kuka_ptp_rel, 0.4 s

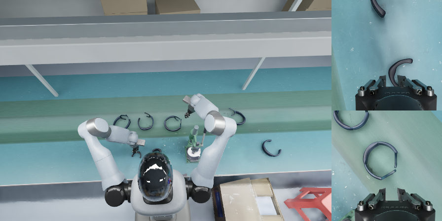R joints -99 -73 37 86 108 -26 -37, 567 -235 241, 18 13 -98, 78 -62 6, 25. L joints 116 69 -47 -114 -67 22 17, 359 196 26, 1 1 -100, -99 16 -1, 26. Camera -99 -34 1360, 55 -2 -84, -4 -100 0

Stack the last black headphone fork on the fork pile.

R: GRIP(26.1)
L: PTP_REL {A1 1.40, A2 0.08, A3 0.07, A4 0.64, A5 0.21, A6 -0.12, A7 -0.80}
L: GRIP(26.1)
